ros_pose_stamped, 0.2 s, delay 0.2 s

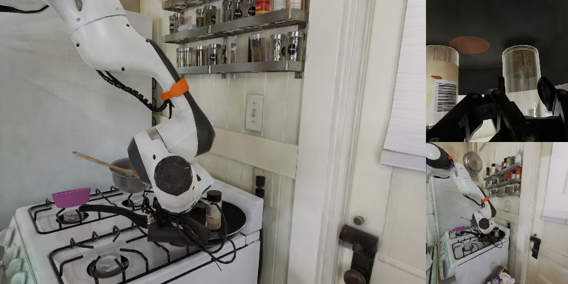R 514 11 105, 49 66 -57, -78 63 5, 42. Camera 77 -629 456, 64 75 -19, 76 -65 4
pose: {position: {x: 0.5139, y: 0.0106, z: 0.1048}, orientation: {x: -0.373, y: 0.804, z: 0.220, w: 0.408}}
gripper: {position: 0.0420}

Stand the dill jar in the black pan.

pose: {position: {x: 0.5265, y: 0.0056, z: 0.1044}, orientation: {x: -0.378, y: 0.800, z: 0.202, w: 0.420}}
gripper: {position: 0.0023}
